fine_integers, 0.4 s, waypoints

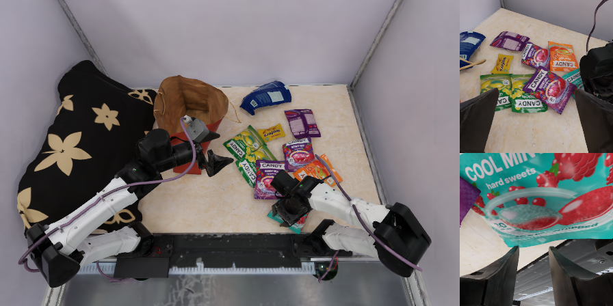R 92 -172 31, 4 4 -100, -83 -56 -6, 37. L 225 19 311, 43 -89 -12, -90 -44 4, 90. Camera -163 -24 957, 50 3 -87, 0 -100 -3
9164,-17154,3126,-27211,14522,-225,3745,22517,1917,31146,16545,-9863,14248,9004

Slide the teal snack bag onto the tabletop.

9789,-18857,4776,-27358,14464,-179,4298,22524,1911,31133,16562,-9864,14231,9100
